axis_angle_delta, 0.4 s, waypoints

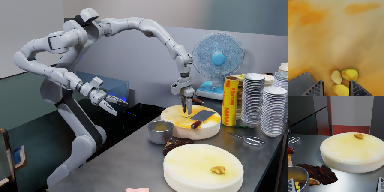R 335 -255 238, 93 1 -38, 0 -100 -3, 119. L 619 116 117, 9 10 -99, -76 65 0, 37. Camera 992 -1659 875, -33 88 -34, 94 35 0

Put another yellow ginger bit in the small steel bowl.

left position: -0.1 0.0 -2.2; gripper: 3.8
